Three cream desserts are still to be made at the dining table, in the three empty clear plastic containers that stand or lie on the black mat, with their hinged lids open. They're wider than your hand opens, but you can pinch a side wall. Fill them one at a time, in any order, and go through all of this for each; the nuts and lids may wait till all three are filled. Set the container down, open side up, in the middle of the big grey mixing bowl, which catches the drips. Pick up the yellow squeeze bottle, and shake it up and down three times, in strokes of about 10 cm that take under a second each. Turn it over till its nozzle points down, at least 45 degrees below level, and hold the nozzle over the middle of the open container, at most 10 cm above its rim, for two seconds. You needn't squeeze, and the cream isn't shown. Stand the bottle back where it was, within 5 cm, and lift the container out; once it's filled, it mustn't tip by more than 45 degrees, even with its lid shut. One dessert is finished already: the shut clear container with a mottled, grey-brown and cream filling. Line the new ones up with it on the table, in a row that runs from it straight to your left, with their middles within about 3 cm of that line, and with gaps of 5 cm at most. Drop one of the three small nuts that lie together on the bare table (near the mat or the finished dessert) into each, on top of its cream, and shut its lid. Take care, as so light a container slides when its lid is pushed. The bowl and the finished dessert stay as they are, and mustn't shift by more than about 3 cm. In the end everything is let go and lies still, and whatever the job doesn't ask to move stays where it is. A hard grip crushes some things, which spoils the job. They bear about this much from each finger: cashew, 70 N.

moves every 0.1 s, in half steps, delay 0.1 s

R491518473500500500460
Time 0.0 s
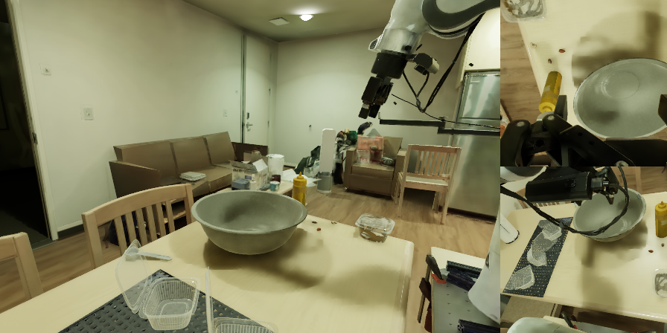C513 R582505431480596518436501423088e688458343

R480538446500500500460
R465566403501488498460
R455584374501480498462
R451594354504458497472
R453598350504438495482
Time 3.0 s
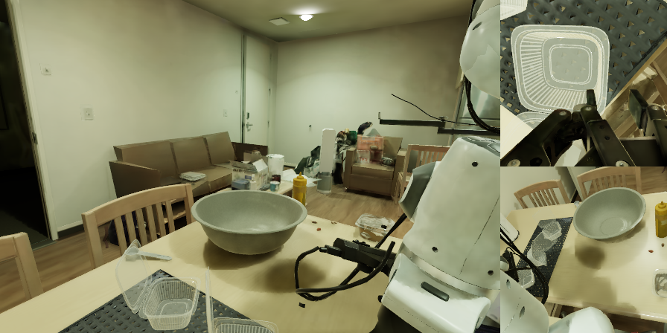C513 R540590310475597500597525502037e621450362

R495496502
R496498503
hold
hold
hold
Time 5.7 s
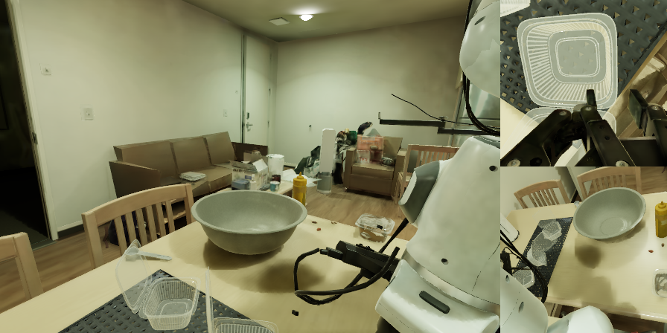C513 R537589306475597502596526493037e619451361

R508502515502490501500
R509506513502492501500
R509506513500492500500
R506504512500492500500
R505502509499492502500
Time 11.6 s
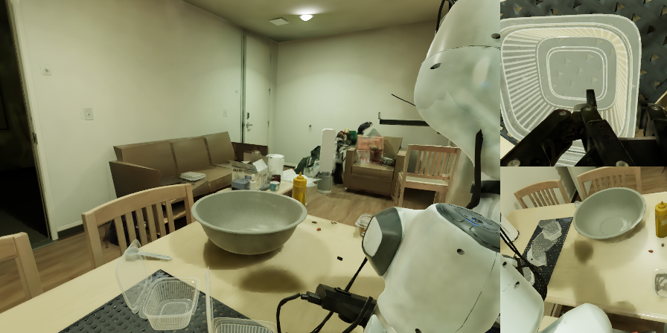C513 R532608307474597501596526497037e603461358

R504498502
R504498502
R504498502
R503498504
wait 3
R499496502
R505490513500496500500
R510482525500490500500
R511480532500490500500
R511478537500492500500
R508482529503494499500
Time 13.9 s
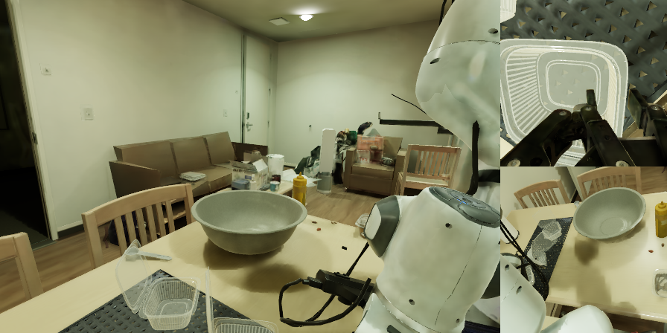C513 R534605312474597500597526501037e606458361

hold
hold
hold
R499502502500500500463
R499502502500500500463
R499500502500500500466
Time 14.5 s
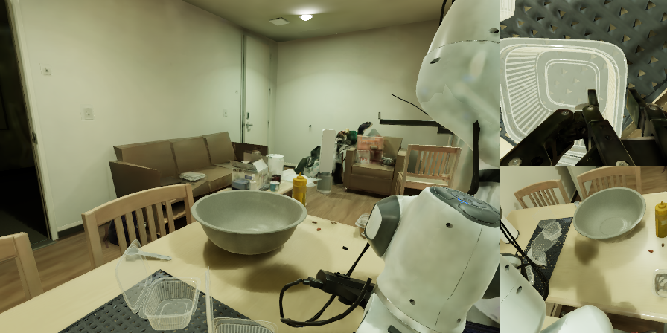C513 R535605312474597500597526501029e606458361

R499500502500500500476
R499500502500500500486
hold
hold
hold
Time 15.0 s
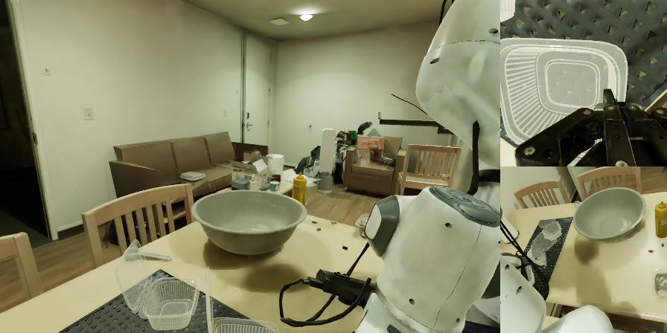C513 R534605312474597500597526501003e607457361

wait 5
R500472500
R500446500
R499394502
R502356510
R502328523505500503497
R505316536507500503497
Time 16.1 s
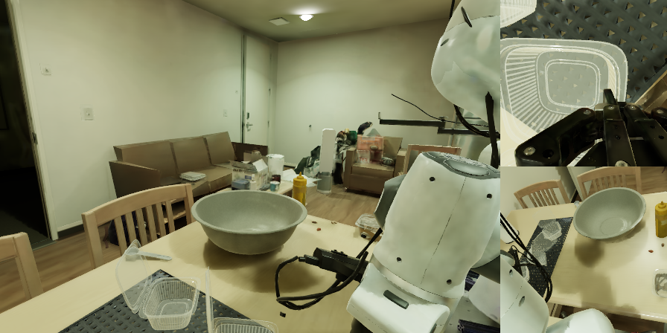C513 R533592310476597497597524499003e616453363

R504318555507500503497
R502322570507500503497
R493340592505510503497
R485356608505518503497
R476390633504540502497
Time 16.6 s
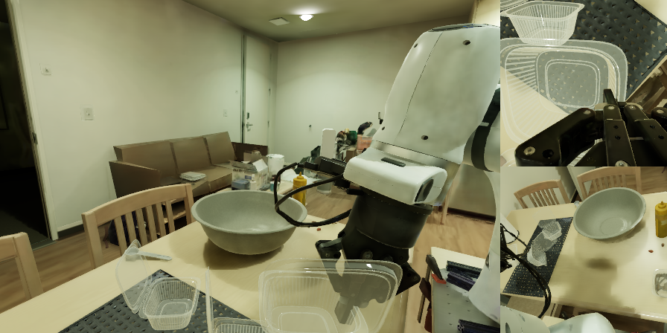C513 R531562319475597499597525499003e642444363

R465414645501556498497
R458448655499578497497
R452472659498594499497
R446494661498606499497
R442508661500610500497
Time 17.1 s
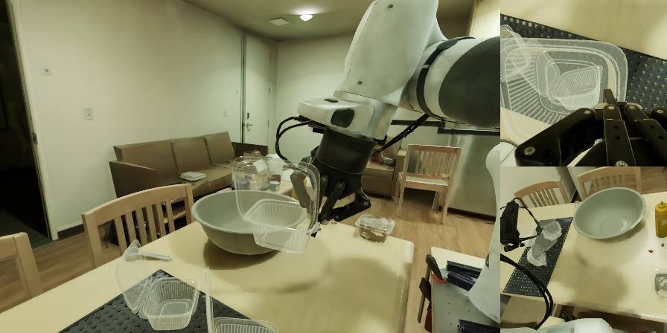C513 R526547351476597511588526460003e651444363

R434518659501612498497
R428526658501612498497
R421532657500614500497
R417538658500614500497
R412546658500614500497
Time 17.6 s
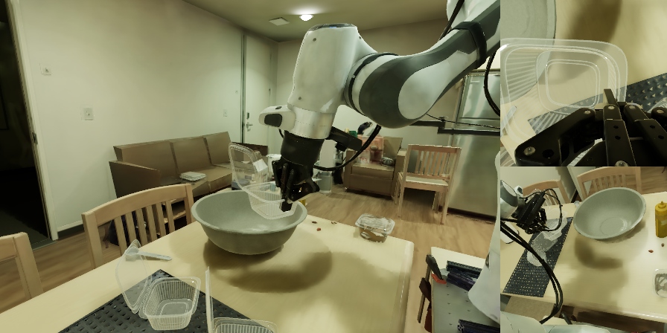C513 R519551382489597524543526413003e638445369

R411552657500614500497
R408562658500616500497
R406568657501616498497
R404578656503616499497
R403584655504616497497
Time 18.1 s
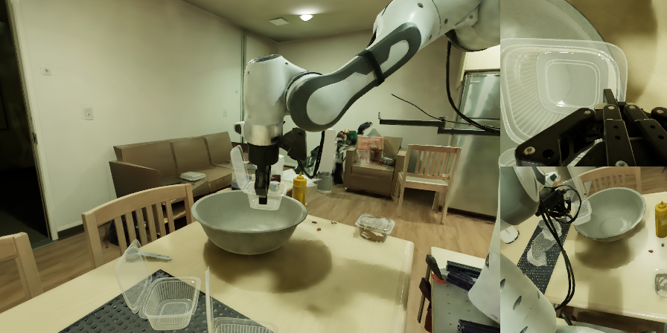C513 R509559411506597523476524406003e617452383

R404594651504614495497
R406602648504612495497
R410620634504598495497
R414632623504586495497
R426642593504564495497
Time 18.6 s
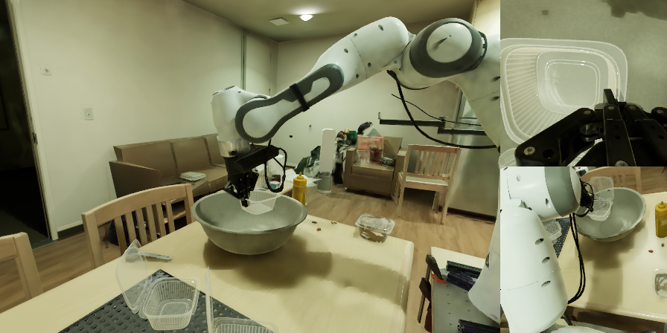C513 R498574439519597514424524439003e596471398

R436648569504546495497
R452632539504530495497
R465614517506520496497
R476586504507514495497
R480566499508510497497
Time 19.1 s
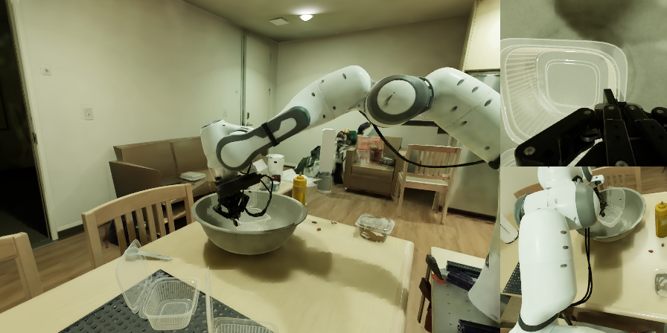C513 R491597450522597508413524456003e584493406

R484550501508508497497
R488542503508508497497
R487534505507508499497
R488528506507508499497
R489524504507506499497
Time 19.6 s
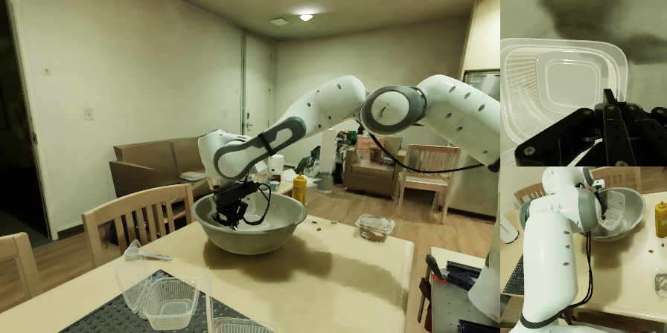C513 R490602450523597508413524457003e582498406

R490522502507506499497
R490522502508506497497
R492522503508506497497
R493520501507506499497
R496516500505504498497
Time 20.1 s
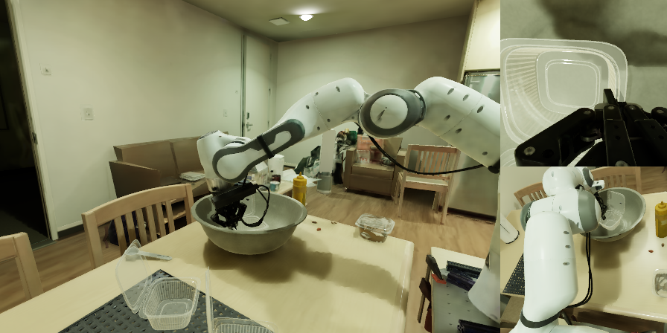C513 R489604450523597509412525459003e581500405

R496506503
R500500504
R502496505
R505496504
R505496503
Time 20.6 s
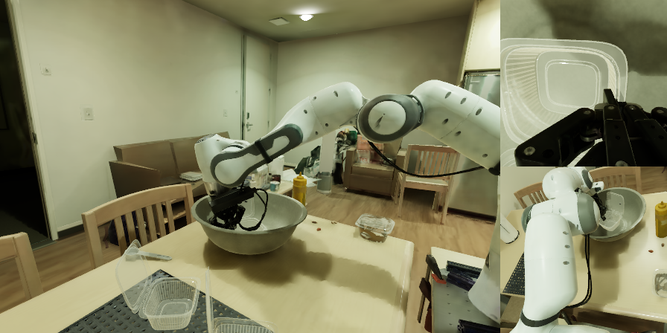C513 R488605450524597510412526461003e580502404

R506498501
R507498499
R507498499
R505498498
R505498498
R504498497
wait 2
R502498496500500500540
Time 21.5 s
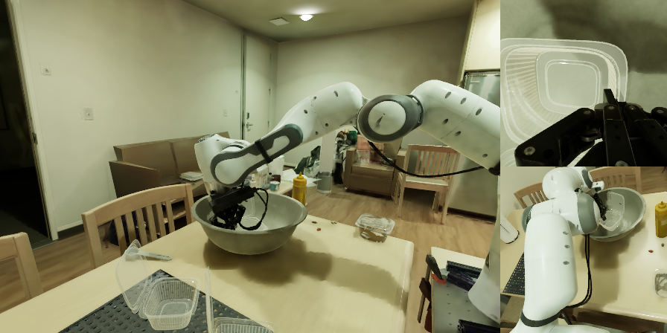C513 R488605451524596511412527461003e580502404

R501498498500500500540
R494468495500500500540
R488440492500500500540
R487394489496506500540
R490360488494512499540
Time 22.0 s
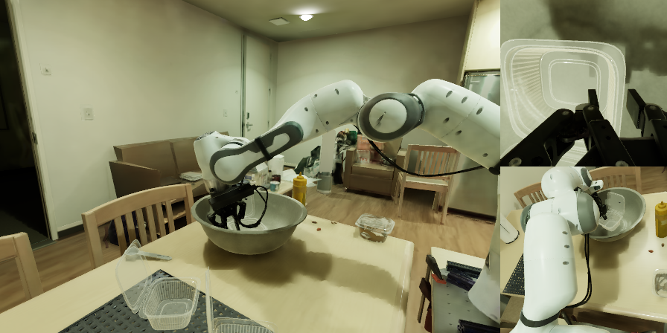C513 R488601450525596511412527461038e580501404

R521350493485530499540
R550356493475548501536
R588384503464570505527
R614408508456584508517
R635432510450594511508
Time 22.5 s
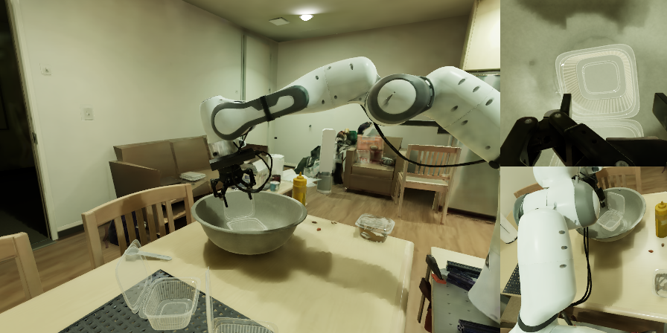C513 R495575450526596494405524481084e587490406

R649446505449598513500
R653456501453600519500
R651464500459602525500
R653470501464602529500
R661478498465604530500
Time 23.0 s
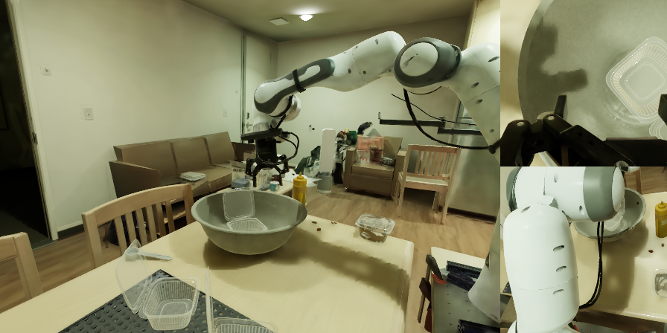C513 R519564457500589455407516533088e608470414

R667490503470604534500
R667498512475606537500
R660500531484606541500
R653496547490606544500
R641502571498604546500
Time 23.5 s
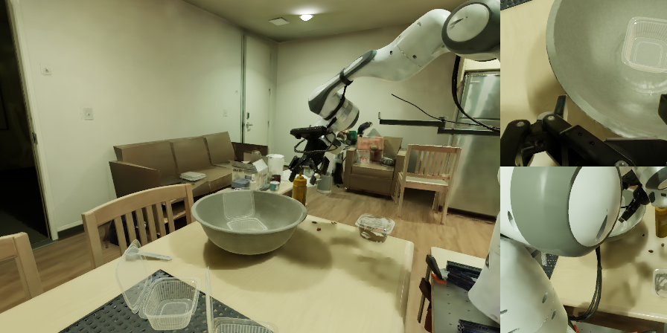C513 R547562461451573452441513580088e632452405

R633508589504604546500
R609530615509602545500
R588548634513600542500
R564570647515586534500
R547590654515570525500
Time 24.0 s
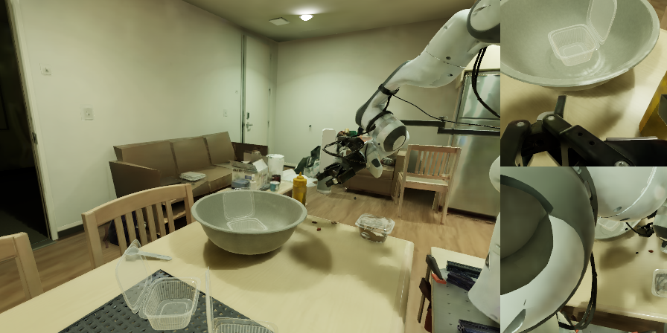C513 R567565477413550496498505600088e642448399

R518598633512546512500
R496600614509530504500
R491574587507516499500
R492546567505510498500
R497522552506508496500
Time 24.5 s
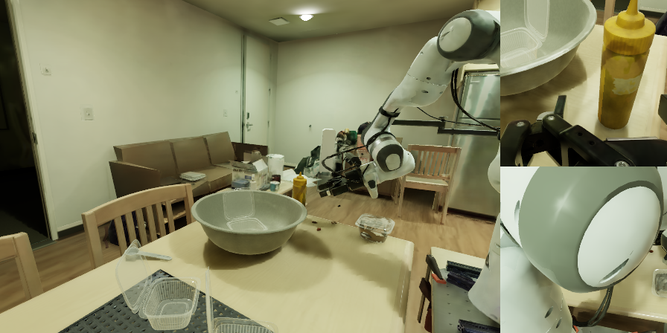C513 R568579491411542517521503598088e638454412

R503508544506508496500
R506504538506508496500
R508506535506508496500
R508510529504506495500
R508512520504504497500
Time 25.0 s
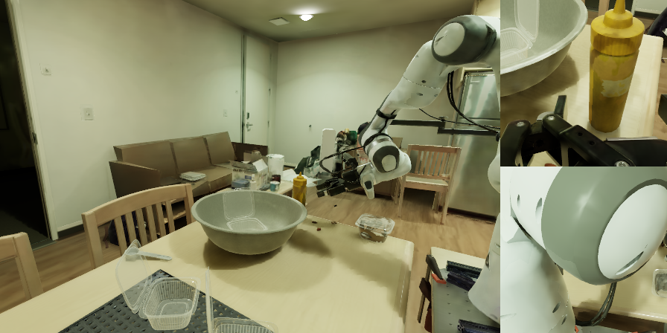C513 R568580495411541520523502597088e637456415

R506510512
R504508506
hold
hold
R499496497
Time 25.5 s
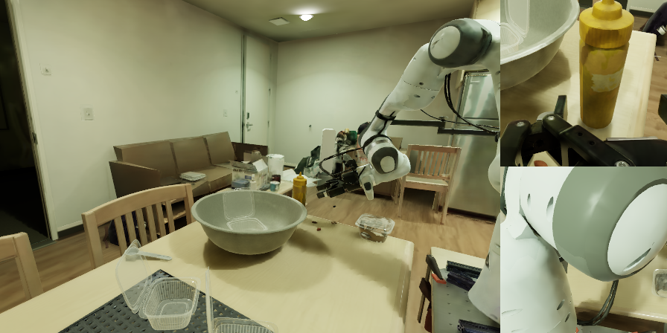C513 R569582498412542522524500597088e636457416

R499496497
R501496498
R501496498
R501496498
R501496498
R501496498
R501496498
R479506503
R459518507
R431532513
R412548517
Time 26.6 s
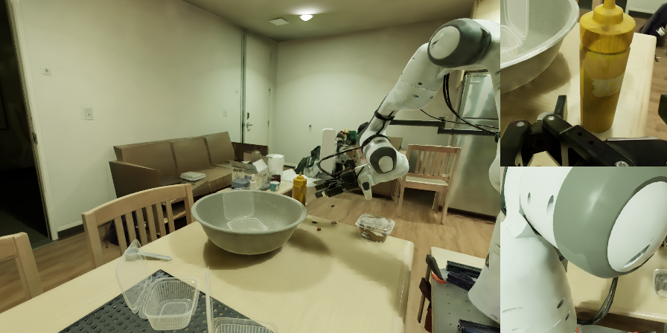C513 R566582498412541522525500597088e635458417

R415554519
R426554520
R447546519
R462536519
R477526515
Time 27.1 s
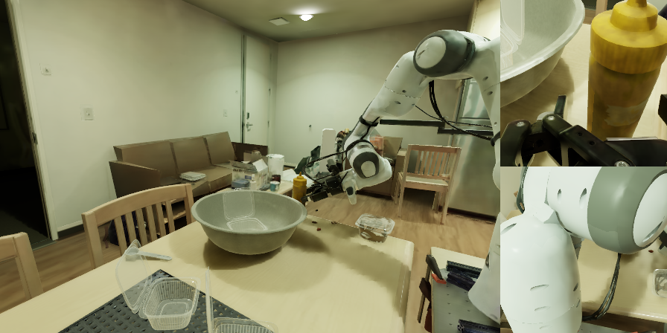C513 R553588499412542521524500597088e629463421

R486518511
R491514509
R495512506
R494510504
R494512504
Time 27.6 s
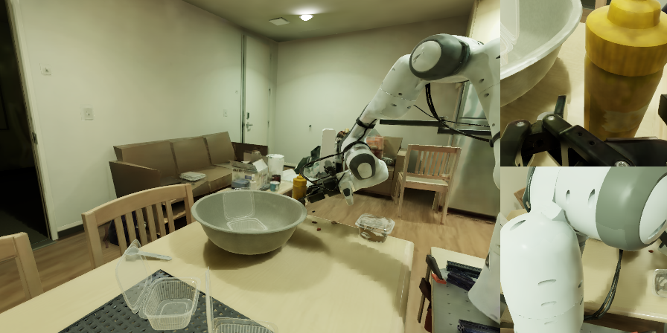C513 R551589501412542522524500597088e628465423

R495510502
R496508503
R501504503
R503500504
R503498504
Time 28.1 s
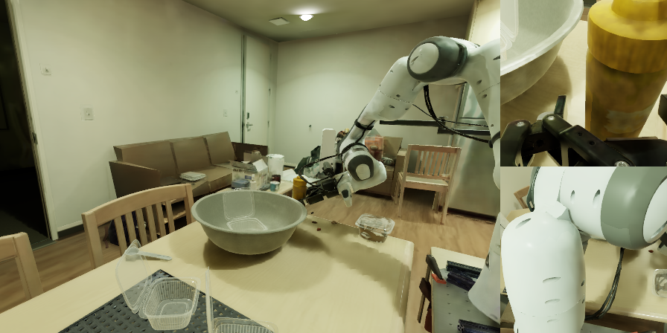C513 R550591501412542521524500597088e627466424

R504496502
hold
hold
hold
hold
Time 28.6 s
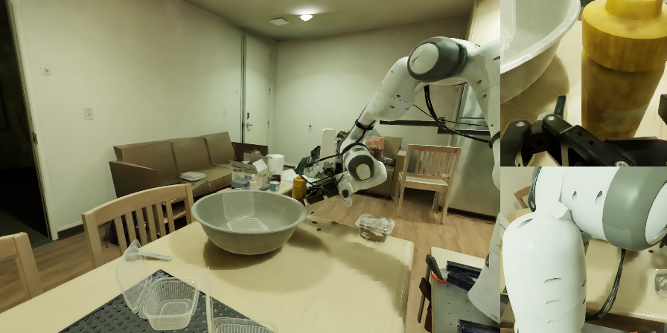C513 R551591501412542522524500597088e628466424

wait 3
R501498498500500500460
R501498498500500500460
R501498498500500500460
R501498498500500500460
R501498498500500500460
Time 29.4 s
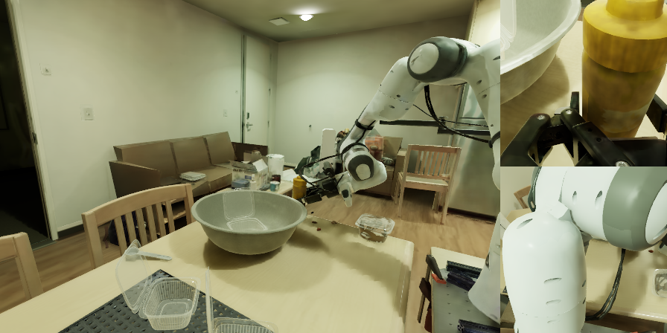C513 R550591501412542522524500597061e628466424

R501498498500500500460
R501498498500500500460
R501498498500500500460
R501500498500500500460
hold
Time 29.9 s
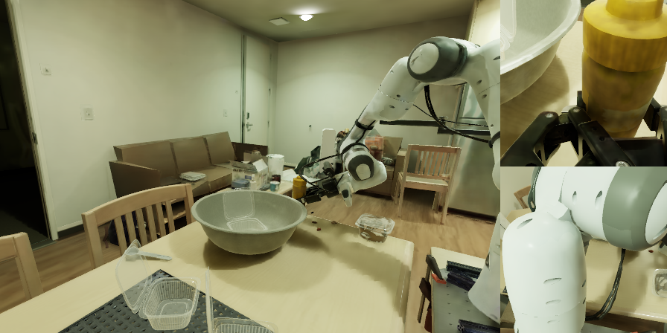C513 R550591501412542522524500597055e628465423

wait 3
R501478498
R501456498
R501412498
R501374498
R501338494
R501316489
R500302487495500497490
